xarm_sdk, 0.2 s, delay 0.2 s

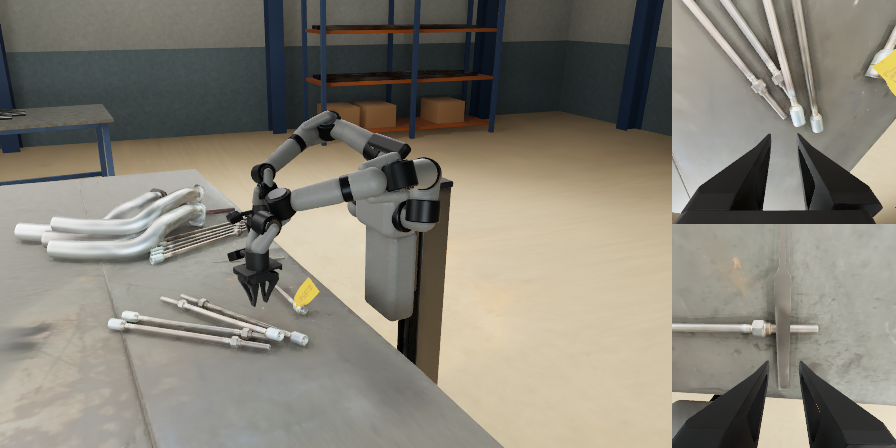R 350 -301 70, 16 1 -99, 5 -100 -1, 35. L 522 188 130, 0 -1 -100, -98 -21 0, 31. Base. Camera 947 1416 795, -43 -83 -34, -89 46 0
right.set_servo_cartesian([350.3, -301.2, 70.3, -179.7, -9.3, 3.0])
right.set_gripper_position(332)
left.set_servo_cartesian([522.1, 188.1, 130.2, 179.9, -0.5, -77.6])
left.set_gripper_position(292)
base.move(0.0, 0.0, 0.0)

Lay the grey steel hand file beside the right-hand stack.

right.set_servo_cartesian([352.3, -299.1, 34.8, -179.5, -8.7, 3.2])
right.set_gripper_position(336)
left.set_servo_cartesian([522.1, 188.0, 130.2, 179.9, -0.5, -77.6])
left.set_gripper_position(301)
